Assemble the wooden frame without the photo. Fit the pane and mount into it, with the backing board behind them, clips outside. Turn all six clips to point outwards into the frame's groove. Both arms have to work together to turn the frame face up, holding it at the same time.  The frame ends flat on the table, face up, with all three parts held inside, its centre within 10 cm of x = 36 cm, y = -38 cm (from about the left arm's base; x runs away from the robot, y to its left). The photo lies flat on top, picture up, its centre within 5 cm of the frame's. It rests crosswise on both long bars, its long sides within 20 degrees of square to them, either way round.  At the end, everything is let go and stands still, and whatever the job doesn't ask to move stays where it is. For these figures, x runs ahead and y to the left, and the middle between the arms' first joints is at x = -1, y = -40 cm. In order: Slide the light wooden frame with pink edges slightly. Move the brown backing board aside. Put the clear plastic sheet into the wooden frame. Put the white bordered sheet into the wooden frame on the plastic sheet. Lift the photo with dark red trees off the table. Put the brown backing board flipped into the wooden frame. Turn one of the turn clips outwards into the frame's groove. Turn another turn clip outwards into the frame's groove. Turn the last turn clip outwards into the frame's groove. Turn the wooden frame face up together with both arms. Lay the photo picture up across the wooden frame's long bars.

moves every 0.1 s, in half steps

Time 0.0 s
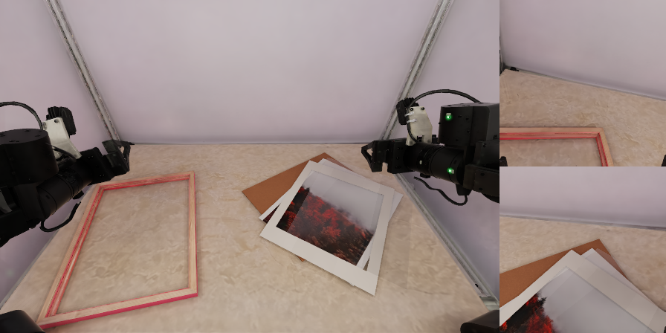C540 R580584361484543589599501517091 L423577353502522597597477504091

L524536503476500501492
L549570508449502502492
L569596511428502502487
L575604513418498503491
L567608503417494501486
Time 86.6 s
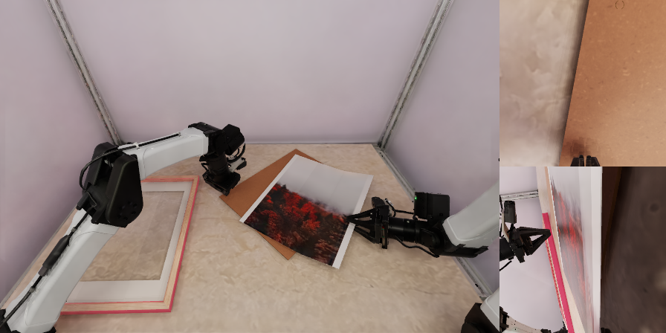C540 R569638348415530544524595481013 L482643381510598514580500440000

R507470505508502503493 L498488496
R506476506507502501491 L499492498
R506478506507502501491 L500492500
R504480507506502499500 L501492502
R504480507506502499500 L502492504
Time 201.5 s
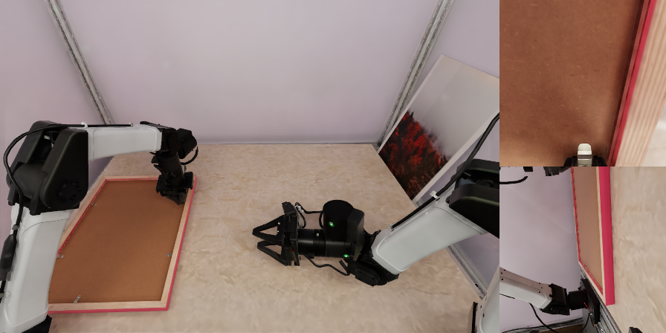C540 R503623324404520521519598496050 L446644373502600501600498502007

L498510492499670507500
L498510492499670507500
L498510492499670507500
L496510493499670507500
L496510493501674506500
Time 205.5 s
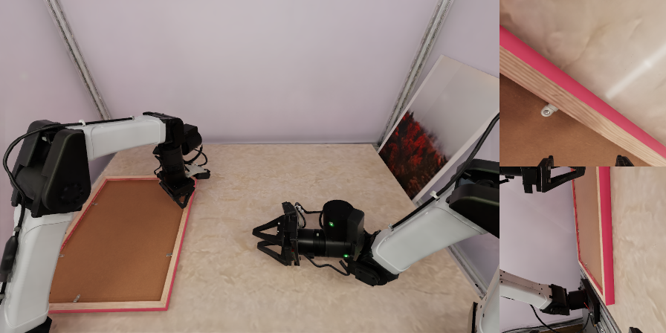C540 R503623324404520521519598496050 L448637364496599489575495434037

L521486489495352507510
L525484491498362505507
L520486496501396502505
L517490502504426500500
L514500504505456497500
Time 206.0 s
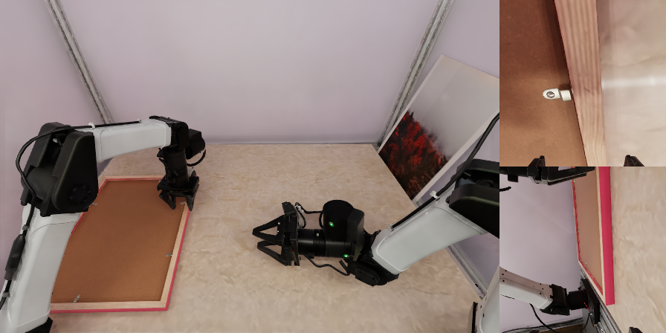C540 R503623324404520521519598496050 L450640362498599484600501492045

L509512504505476497500
L509512504504486495500
L509504509506492494500
L510496511506496494500
L510492511506496494500
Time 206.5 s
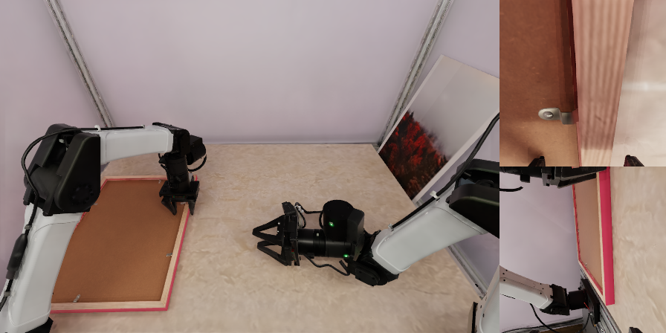C540 R503623324404520521519598496050 L451644362499599483600501499045

L507494510507498496500
L506496508507498496500
L506500508507498496500
L508504507506498494500
L508504507506498494500
L508504507506498494500
L506504508505498497500
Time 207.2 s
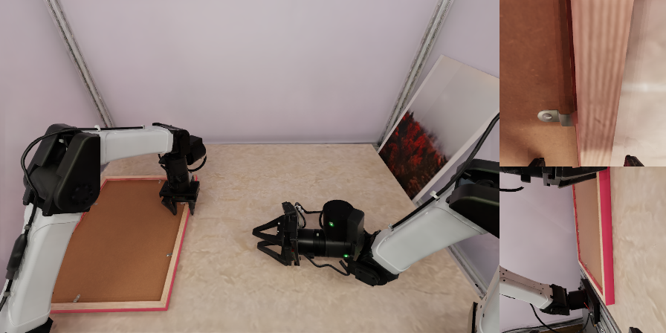C540 R503623324404520521519598496050 L451644362499599483600501500045

L506504508505498497500
L506504508505498497500
L508504507504498495500
L508504507504498495500
L508504507504498495500
L506504508505498497500
L506504508505498497500
L506504508505498497500
L508504507504498495500
L508504507504498495500
L508504507504498495487
L508504507505498497487
L511504508506498494477
L514504509505498493485
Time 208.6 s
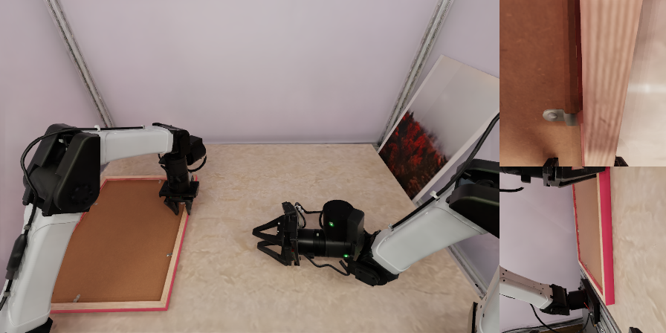C540 R503623324404520521519598496050 L451644362498599484600502500025

L513504507505500493471
L506504506503500496480
L500504504504500498487
L500504504504500498487
L501504506504500498487
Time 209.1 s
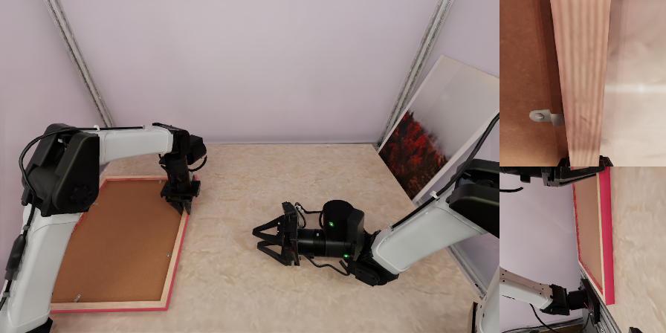C540 R503623324404520521519598496050 L452644362501599485600499500014

L500492504503500496490
L500480504503500494490
L500464504502500487490
L500448504504502482490
L501430502503502476490
L499414503503502471490
R478504496 L521410489503506471490
R455510492 L546408476505512470490
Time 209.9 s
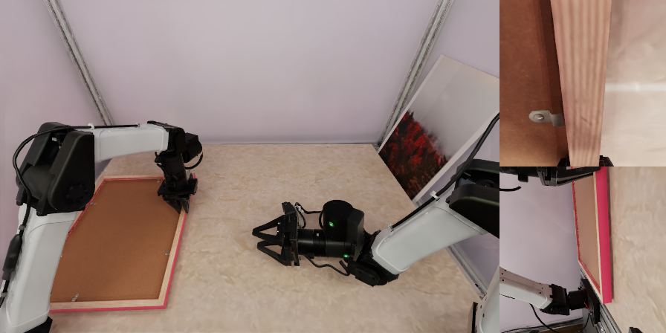C540 R502623323404520520519598496050 L451643362504599484600496501014

R435514489499500503500 L572412460504518473490
R426516492 L587418447504522473490
R429516499498504505500 L600420441503526476490
R431508502501506506500 L599420439503526476490
R451502506501506506500 L575422458503518476490
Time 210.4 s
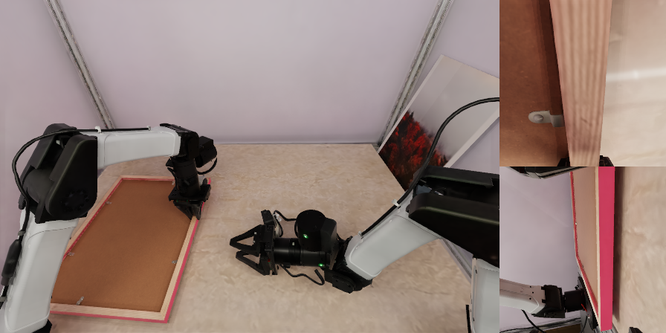C540 R489627320404520518520598496050 L463641354505598482599493488014

R455502505501506506500 L565420465503514476490
R461500507501506506500 L559420471505512475490
R458502506501506506500 L559418471505512475490
R467502506500506504500 L557418475505510475490
R470502502500504504505 L553418476503510476490
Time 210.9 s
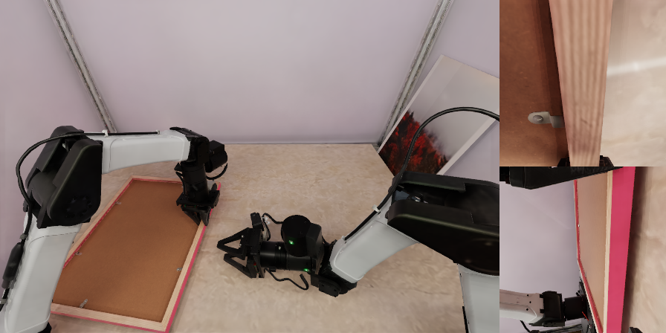C540 R482628319404519519518598497051 L468641349505598481598492482014

R471500502498504505505 L545418483504508478490
R472502503 L540418490506506477490
R475502504 L541418492506504477490
R475502504 L543418491506506477490
R475500504 L543418491506506477490
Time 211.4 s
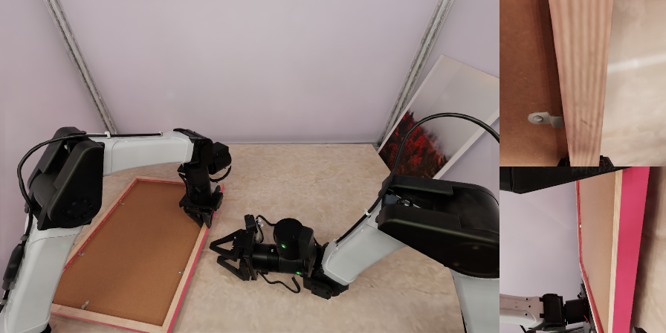C540 R478628319404517520517598496054 L470640347504598480598492480014

R477502503 L541418492506506477490
R483504502 L538420496506504477490
R488506504 L535420497506504477490
R493504504 L533420498506504477490
R494504506 L533420498506504477490
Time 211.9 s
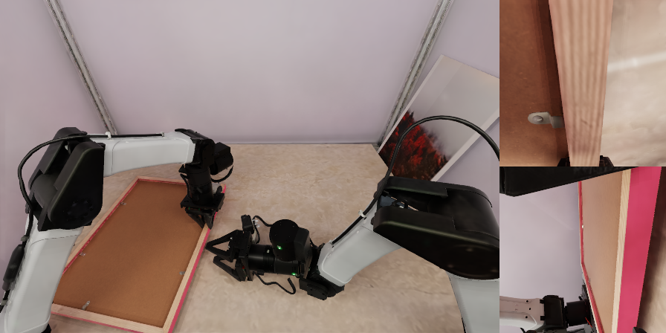C540 R476628318404517520517599497054 L471640346505598480598491480014

R494504506 L533420498506502477490
R494504506 L533420498506502477490
R495504503 L531426499507502478490
R496502502 L522438500507502483490
L512460505508502489490
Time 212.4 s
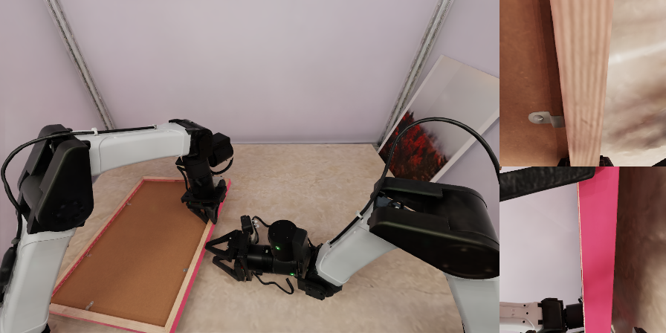C540 R476629319404517521517599496054 L476631344514597479596481479014

R498496501 L499484512507500496490
L494502519508498503490
L494508519507498505490
L495508516506500503490
L497508515506500503490
L496508514506500503490
L498508513506500503490
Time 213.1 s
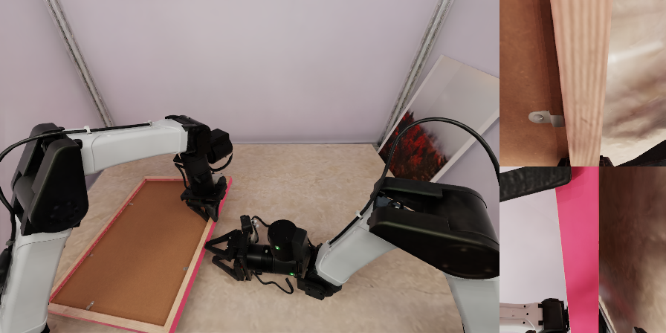C540 R476629319404517521516599495054 L476629344515597480596480478014

L498508513
L498508510
L499506507
L500506504
L500506504
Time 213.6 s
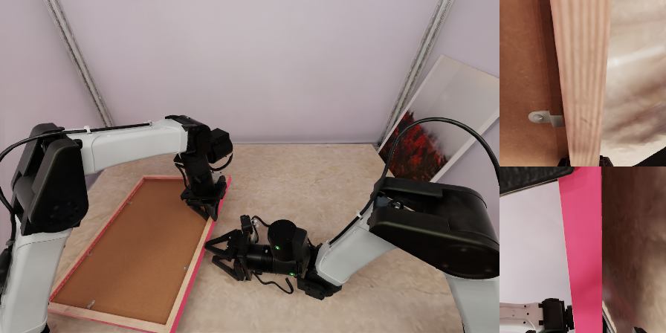C540 R476629319404517521516599496054 L476629345514597481596482479014

L502506504
L501506502
L501504502
L501506502
L501504502
L503504501
L501504502
L503504501
L501504502
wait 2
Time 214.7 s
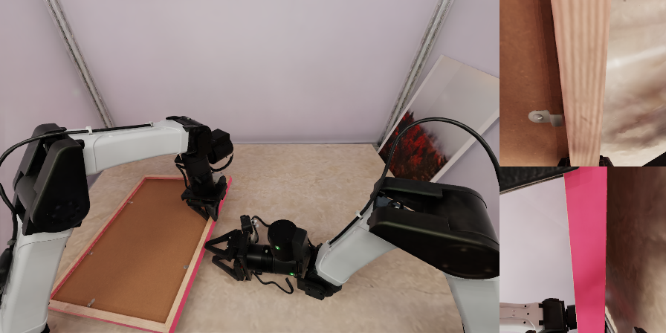C540 R476629319404517521516599496054 L476630345514597482596482478014

hold
hold
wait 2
R486506503
R472512508503500501500
R463516511
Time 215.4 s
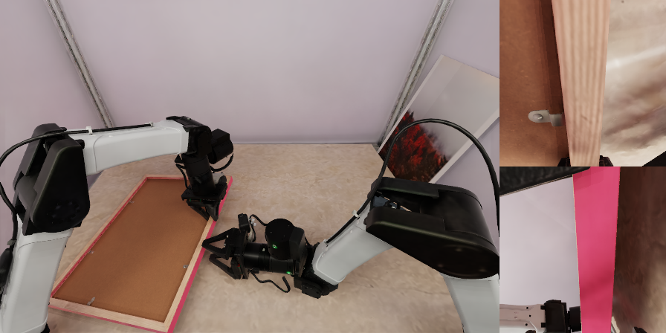C540 R473629320403515521515599496054 L476630345514597482596482477014

R462522509
R476518506
R478514505
R482516505499502494500
R480522506498502492500
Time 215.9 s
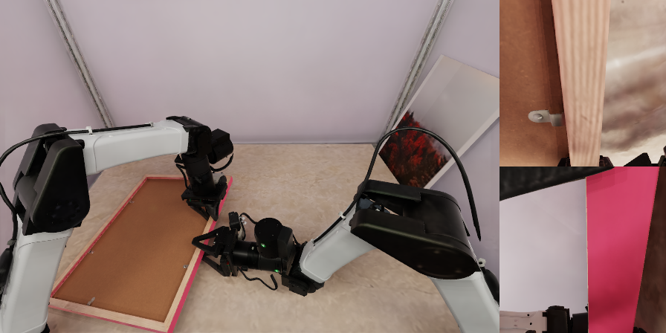C540 R467628321403512521512599498054 L476630345514597482596482477014

R488526502498502492500
R488528502497502490500
R488528502497502490500
R484524504498502492500
R484524504498502492500
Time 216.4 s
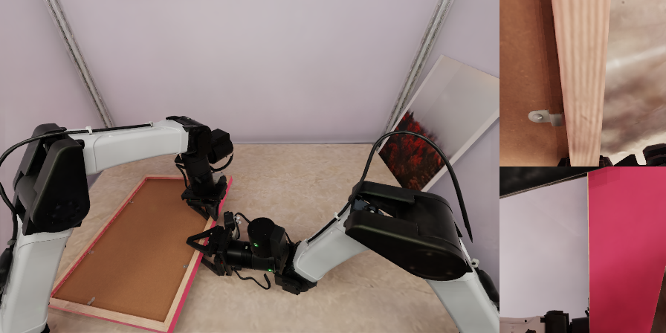C540 R464629322403512521512599498054 L476630346514597482596482477014

R490526503498502492500
R496526502497500490500
R500524500498500492500
R500522500498500492460
R500520500498500492460
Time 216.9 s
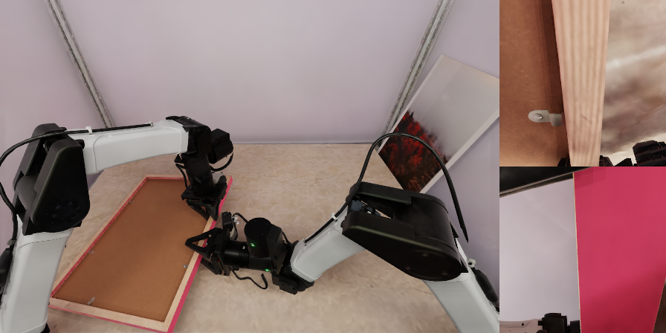C540 R463631322403515521515599497031 L476630346515597482596482477014

R500520500498500492460
R498500501500500500481
R499500498500500500481 L500502496
R499500498500500500481 L500502496
L500502496
L500502496
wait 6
R504484498502500499490 L504484495
R510470497504500498490 L509468495502498499490
R522442495508500498490 L519436492505498497490
R533416494512500496490 L529404491512498496490
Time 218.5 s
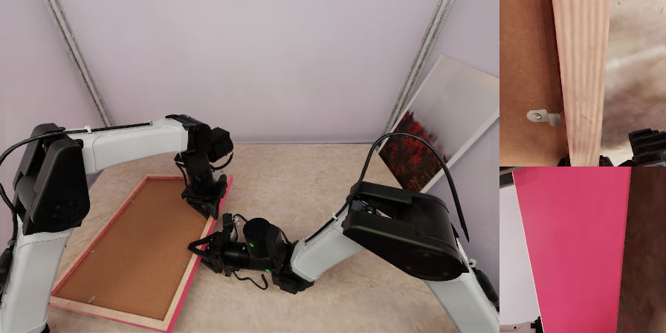C540 R464630323404517523517598497020 L477628346515597483595481476014

R551398498526500493490 L542374494524496494490
R558394503537496492490 L546360498537492492490
R563398508547492491490 L547358500545490490490
R564398509553490493490 L547354500551488489490
R564400509556488491490 L548356502553486488490
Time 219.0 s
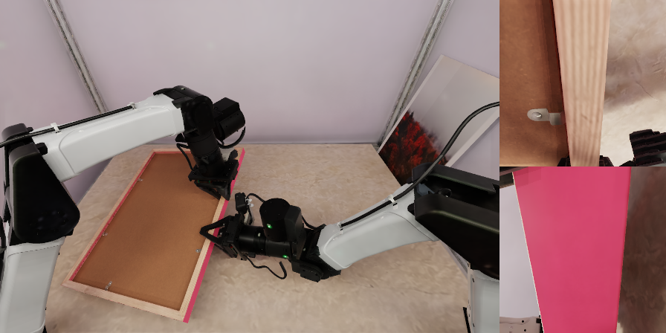C540 R474616325406519528525595517020 L487608347521598503594481471014

R566406510555488489490 L551360502553486485490
R567410512555488489490 L550368501553488485490
R568416514554488487490 L552372500552488484490
R570420517557490488490 L555376501554490483490
R572420521559490487490 L555378501556490482490
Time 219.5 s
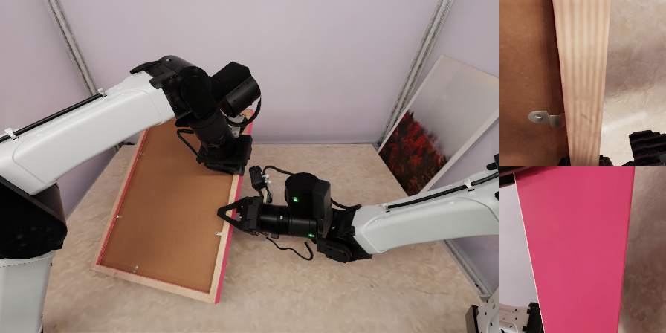C540 R485603328406520529531584545020 L496588347527591532594483470014

R572424525559492487490 L554382499557492479490
R569424527561492486490 L552384500557492479490
R568424530561492488490 L549388499559494478490
R570428533563492487490 L549392499559496478490
R569432536563494487490 L551400498560496477490
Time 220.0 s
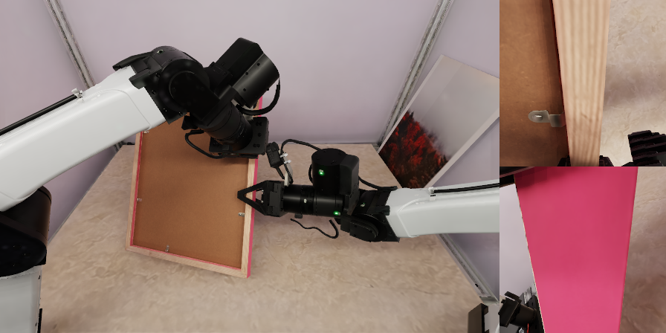C540 R496594334407521531537563569020 L504574348533574559594483470014

R569436536563494487490 L550406496560498477490
R567438537563494487490 L549412494560498477490
R568438539563494487490 L551414494561500479490
R570440542566494488490 L551420494564500480490
R570440542566494488490 L553422493564502480490
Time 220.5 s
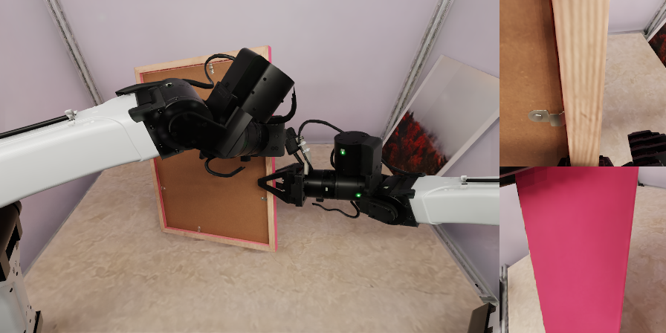C540 R507591341408523533539535585020 L512566349537549579593480469014

R568440543566496488490 L552424491564504480490
R570436542566498488490 L552424491564506480490
R570432542566498488490 L553426488565508482490
R570430542565498486490 L552428486567508481490
R569430541565498486490 L551432485566508479490
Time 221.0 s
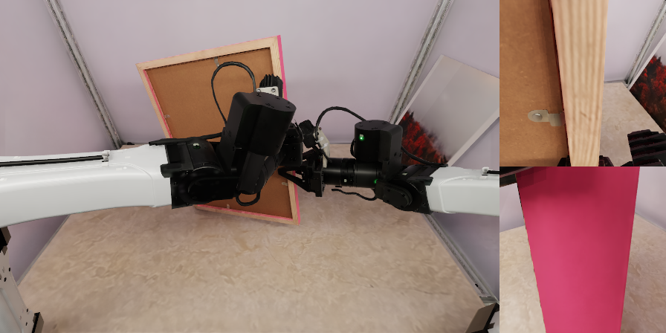C540 R519589349411525538540503591020 L520563350541517589590478463014

R572432541566498483490 L551436485566508479490
R574442542566498483490 L554450487565506477490
R577450543565498482490 L555462489564506475490
R577448539561500479490 L553464488563508474490
R575442535560504477490 L548460484560510473490
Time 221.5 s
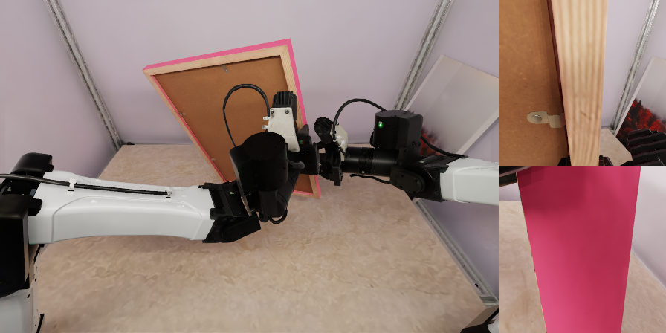C540 R531587358415526545538471588020 L529562351542485590587477456014

R576426528558510474490 L544446481559516471490
R578410524558514472490 L544436481558522469490
R583400524556518473490 L545428483558526469490
R586396525557520470490 L550426483560530468490
R584402526554520469490 L547436486557530467490
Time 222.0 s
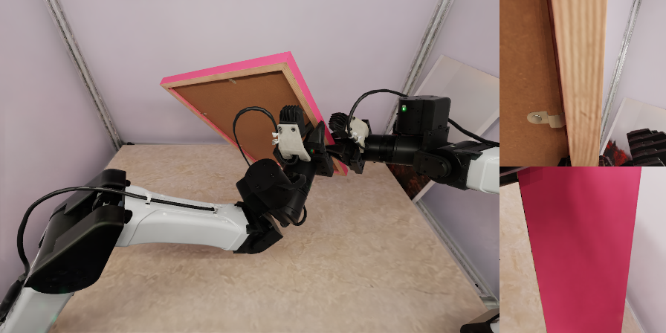C540 R544581364424530558535445575020 L536560351542457580577471444014

R581408525552520466490 L544444488556530464490
R569400511547522464490 L531438481550530462490
R558390499543524461490 L520428474547534461490
R551380489539526462490 L511420469543536461490
R549374486536528461490 L508416469540536461490
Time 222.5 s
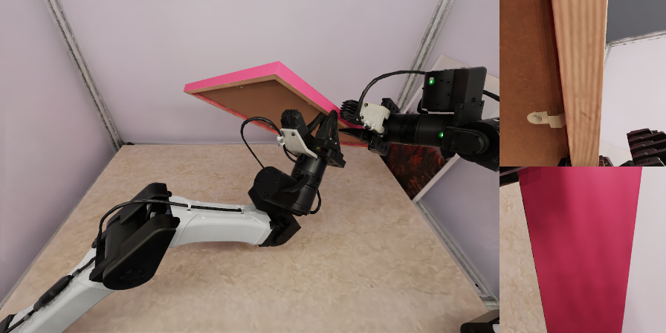C540 R555569366441536572528425560020 L541553353537434565561465429014

R544388488531526465490 L506426472536534465490
R537408489526522473490 L505440475532530472490
R528436490520514483490 L506460477526522484490
R520452492516508492490 L506468477520516492490
R516458492515504499490 L504472478520512499490
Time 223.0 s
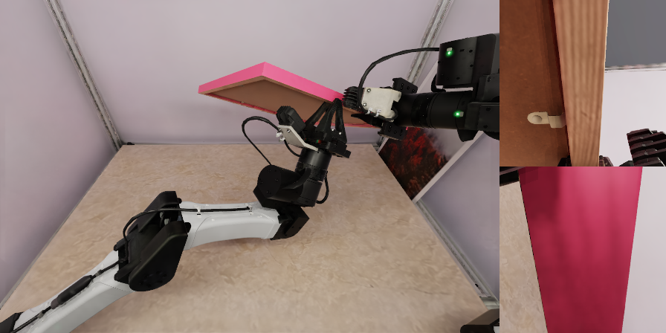C540 R559561366454539579520417553020 L541549352532424557549461422014

R512456493516502501490 L503470476521510500490
R510456493516502501490 L503468476521510500490
R510456493516502501490 L503468476521510500490
R508458494516500501490 L503470476521508500490
R504462495514500501490 L502474478519508501490
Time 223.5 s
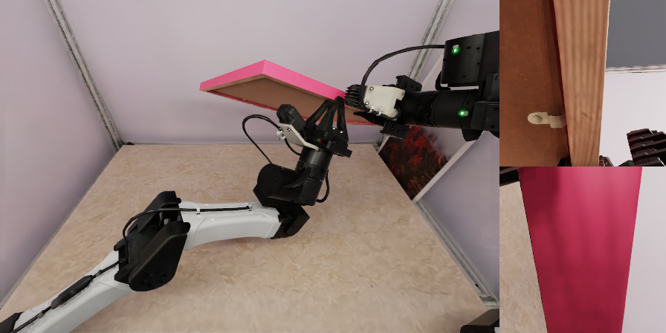C540 R560558364455537581521416550020 L542547351533423554547464420014

R502472499512498501490 L502480483516506501490
R502480504508498503490 L501488488512504501490
R500486504505498502490 L500492491508504498490
R500492504 L498496492
R499496503 L498498492
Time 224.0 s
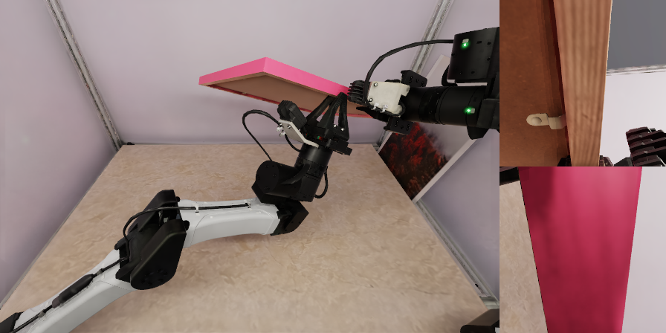C540 R560556364455534582520414547020 L542545350535420549546469417014

L499500494
L499502494
L499502494
L499502494
L498502496
L496502497
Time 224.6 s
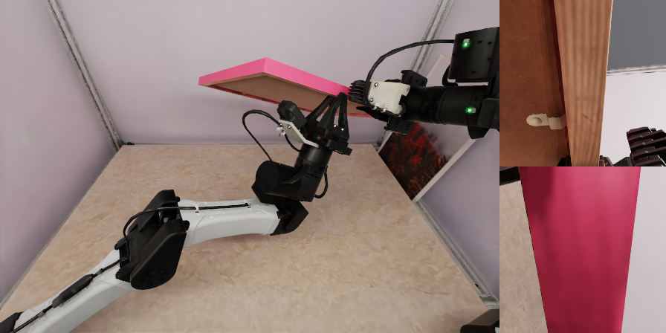C540 R560556364454534582519414547020 L542545350535420549546469417014

hold
hold
hold
hold
hold
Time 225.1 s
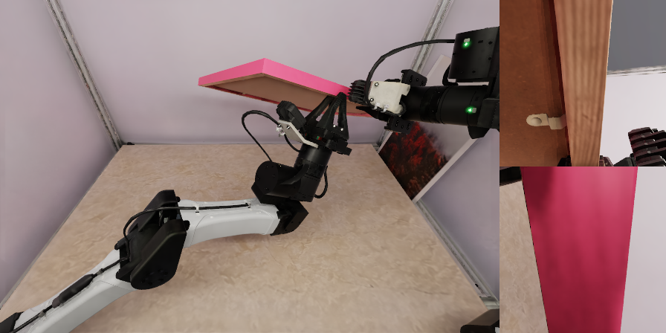C540 R560555364453534582519413546020 L541545350534420548546469417014

hold
R502502504
R502502504
R502502504
R502502504
R502500504501502502490 L500502500500498500508
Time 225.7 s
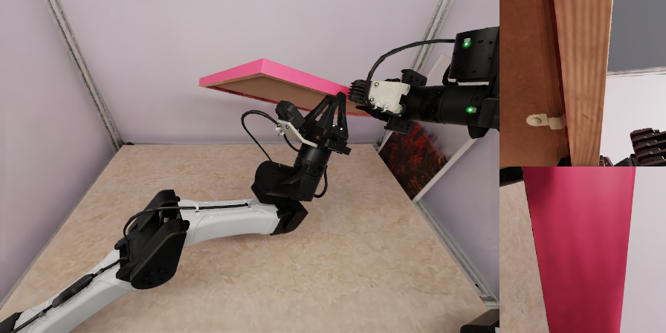C540 R560555364453533582519413546020 L541544350534419548545469416014

R502498504
R503496505504502503490 L500504500498498501514
R505494504505504502490 L500504500499498503508
R506492508507504501490 L505508504497498504516
R504488507511502499490 L517518516490496512508
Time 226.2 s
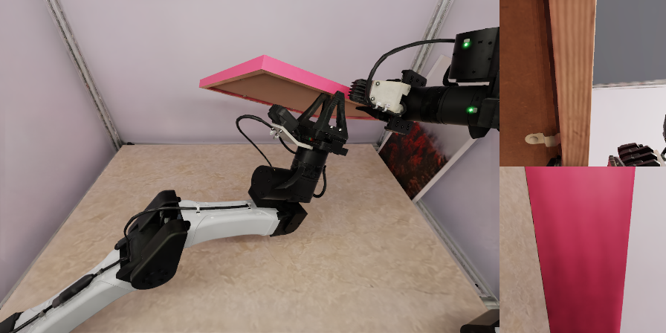C540 R560556364453534581520415548020 L538543348529415544542470414029

R503484505513502500490 L518538509483500527507
R500478504516500501490 L517564502475506543500
R497478504516500501490 L503578489472510553500
R495476503516498501490 L480556474474512550500
R492472502516498501490 L455554463479514554500
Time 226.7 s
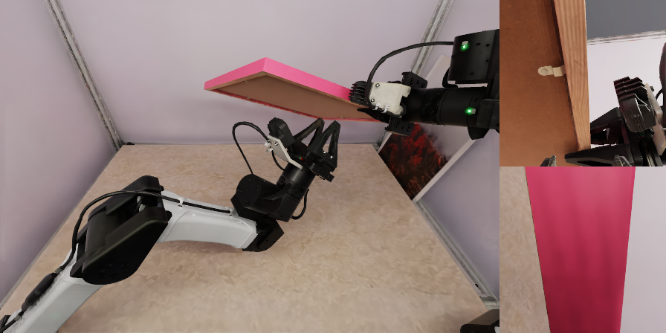C540 R561557365454535582521415549020 L537556344553432551545471415032

R492472502517498502490 L444570453481514562500
R485482497522500495490 L438596447483514575500
R477492494526500489490 L439614444482514582500
R462506484533504476490 L439628444483512588500
R451510472540504468490 L439640444483512593500
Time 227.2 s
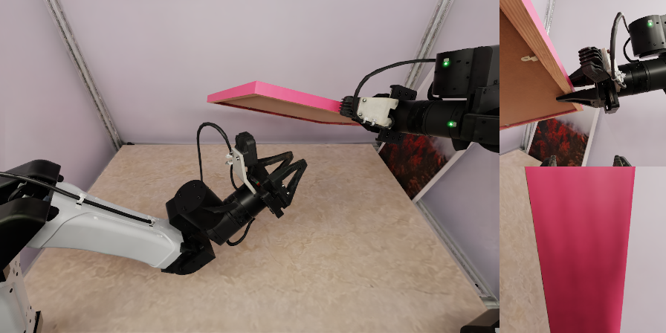C540 R559565365459538583515413547020 L521568330580462547544482412032

R446514465542506469490 L435648446485510596500
R450514465544508472490 L431656446484510599500
R458516472543514482490 L420660447481508601500
R461518478541518492490 L408662449479506602500
R463522481538520498490 L391660451474502600500
